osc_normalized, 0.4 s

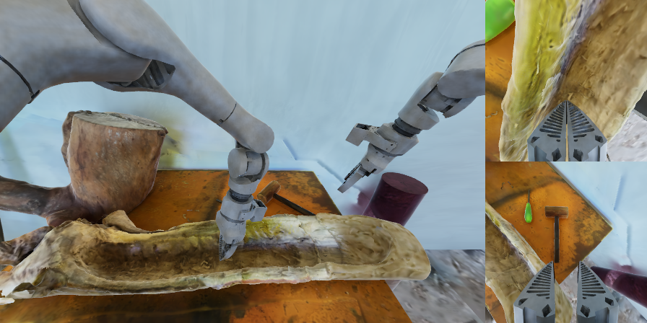R 380 -343 206, 31 17 -94, 74 -66 12, 60. L 216 80 42, -10 23 -97, -90 -44 -1, 0. Base. Camera -117 24 581, 87 -1 -50, -1 -100 1

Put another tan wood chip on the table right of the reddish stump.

[0.000, 0.000, 0.000, 0.000, 0.000, 0.000, -0.01, 0.001, -0.028, 0.060, 0.111, 0.022, -0.340, 0.73, 0.000, 0.000, 0.000]
